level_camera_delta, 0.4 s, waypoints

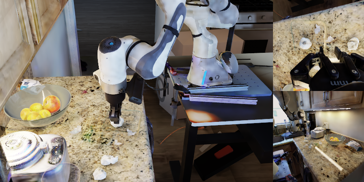R -73 650 886, 3 97 26, -12 26 -96, 38. Camera 796, 0 51 86, 100 0 0

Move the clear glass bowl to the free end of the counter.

R499608523500498499499
